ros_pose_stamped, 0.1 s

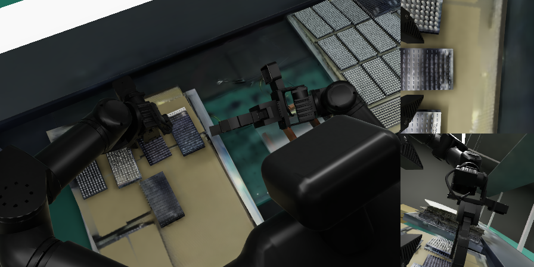R 350 -20 182, 18 98 8, 39 1 -92, 96. L 476 109 50, 15 0 -99, -4 -100 -1, 80. Camera 24 212 1000, 37 -22 -90, -52 -86 0
right_pose: {position: {x: 0.3499, y: -0.0196, z: 0.1818}, orientation: {x: -0.673, y: -0.069, z: -0.208, w: 0.706}}
right_gripper: {position: 0.0965}
left_pose: {position: {x: 0.4757, y: 0.1089, z: 0.0498}, orientation: {x: -0.997, y: 0.020, z: -0.077, w: 0.001}}
left_gripper: {position: 0.0800}

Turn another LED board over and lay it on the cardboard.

right_pose: {position: {x: 0.3499, y: -0.0197, z: 0.1818}, orientation: {x: -0.673, y: -0.069, z: -0.208, w: 0.706}}
right_gripper: {position: 0.0958}
left_pose: {position: {x: 0.4749, y: 0.1089, z: 0.0429}, orientation: {x: -0.997, y: 0.016, z: -0.077, w: 0.002}}
left_gripper: {position: 0.0717}
